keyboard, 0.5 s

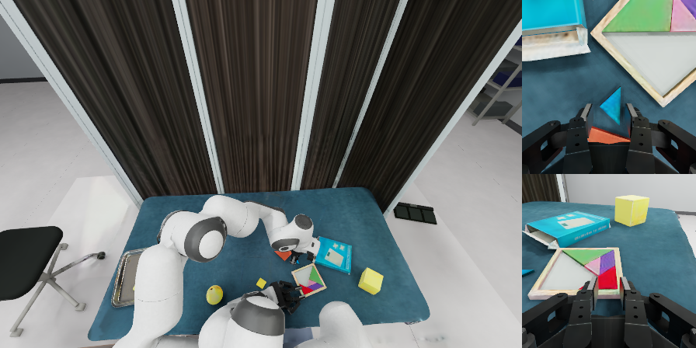R 161 1065 291, 88 35 31, 34 0 -94, 26. L 158 1064 448, 1 100 0, -42 0 -91, 37. Camera 1090, -1 72 69, 100 1 0

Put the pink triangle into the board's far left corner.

R> x1 L> d30 r12 s50 i3 q25
